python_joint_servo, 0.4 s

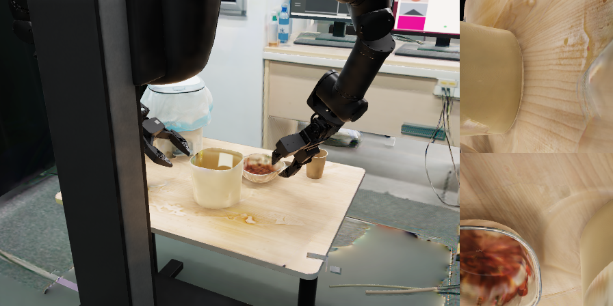R joints -63 -42 125 -72 32 -11 -12, 386 -157 60, 26 60 -75, 30 69 66, 33. L joints -23 50 -79 -75 -157 24 32, 240 92 91, -2 -83 -56, 100 0 -3, 92. Camera -789 -568 680, 82 40 -42, 44 -90 0
right.servo_j([-1.104, -0.733, 2.185, -1.248, 0.564, -0.187, -0.206])
right.gripper.move(0.033)
left.servo_j([-0.410, 0.875, -1.375, -1.308, -2.745, 0.413, 0.561])
left.gripper.move(0.092)

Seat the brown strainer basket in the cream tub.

right.servo_j([-1.074, -0.675, 2.179, -1.169, 0.548, -0.201, -0.224])
right.gripper.move(0.032)
